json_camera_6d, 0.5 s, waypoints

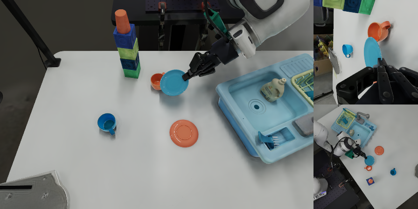R 100 -93 569, -74 49 47, 60 16 79, 2. Camera 558, 0 -46 -89
{"arm": {"position": [0.100, -0.093, 0.569], "rotation": [-0.308, -0.860, 0.407, 0.597, 0.158, 0.786], "gripper": 0.002}}

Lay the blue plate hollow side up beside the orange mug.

{"arm": {"position": [0.144, -0.101, 0.607], "rotation": [-0.276, -0.855, 0.439, 0.615, 0.194, 0.764], "gripper": 0.000}}
